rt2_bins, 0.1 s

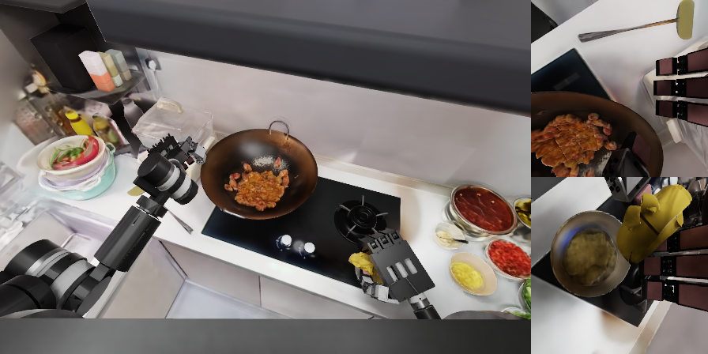R 405 -328 126, 35 83 -43, 91 -41 -4, 33, tips -25 91 163, -29 130 158, -39 144 129, -36 164 104. L 733 261 233, 83 -50 -24, -22 -69 69, 62, tips -23 -98 158, -19 -162 173, -27 -182 148, -26 -201 120. Base. Camera 112 -1 937, 62 0 -79, 0 -100 0

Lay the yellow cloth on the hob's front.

0 135 143 119 110 125 145 186 128 128 128 128 128 128 128 128 128 128 128 128 128 128 128 128 128 128 126 128 128 128 128 128 128 128 128 128 128 128 128 128 128 128
